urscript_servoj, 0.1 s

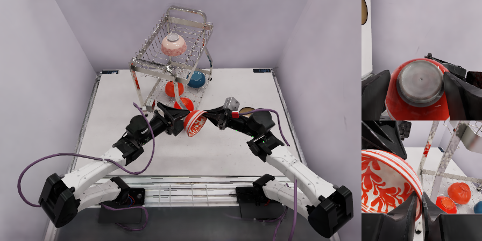R joints 30 52 38 22 -36 -11, 239 -57 322, 40 91 10, 87 -41 27, 6. L joints -41 59 36 20 9 -90, 236 16 298, 64 -77 -4, 3 -2 100, 70. Camera -173 18 949, 52 2 -86, -1 -100 -3
servoj([0.5257, 0.9163, 0.6701, 0.3846, -0.6267, -0.1842]) # right
rq_move(238) # right
servoj([-0.7209, 1.0262, 0.6288, 0.3561, 0.1551, -1.5708]) # left
rq_move(47) # left

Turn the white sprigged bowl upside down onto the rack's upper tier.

servoj([0.5281, 0.9136, 0.6698, 0.3846, -0.6238, -0.1840]) # right
rq_move(255) # right
servoj([-0.7212, 1.0224, 0.6498, 0.3277, 0.1546, -1.5647]) # left
rq_move(64) # left
